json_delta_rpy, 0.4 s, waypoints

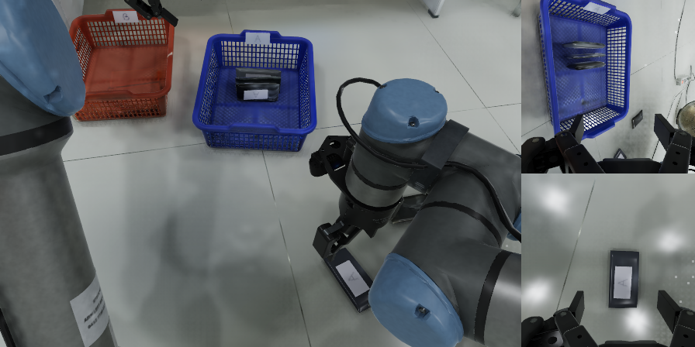R 289 -162 118, 0 0 -100, 50 -87 0, 79. L 718 123 276, -4 -71 -71, -4 -70 71, 78. Camera 0 -3 703, 60 -2 -80, -1 -100 2

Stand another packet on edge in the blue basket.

{"right": {"position": {"x": -47.7, "y": -41.4, "z": -49.5}, "rotation": {"roll": 0.0, "pitch": 0.0, "yaw": -1.5}, "grip": 0.89}, "left": {"position": {"x": -0.1, "y": 0.0, "z": 0.2}, "rotation": {"roll": -0.1, "pitch": 0.0, "yaw": 0.0}}}
